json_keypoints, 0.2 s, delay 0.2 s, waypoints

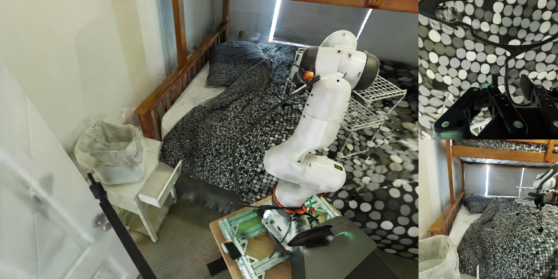R 411 -462 170, -10 -11 -99, 84 -54 -2, 40. Camera -297 464 970, 64 -27 -72, -39 -92 0
{"arm": {"points": [422.7, -448.9, 288.8, 385.8, -446.3, 170.8, 435.9, -478.3, 169.4]}}

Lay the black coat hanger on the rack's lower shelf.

{"arm": {"points": [414.3, -456.3, 268.7, 381.3, -453.1, 149.6, 432.2, -484.9, 149.7]}}
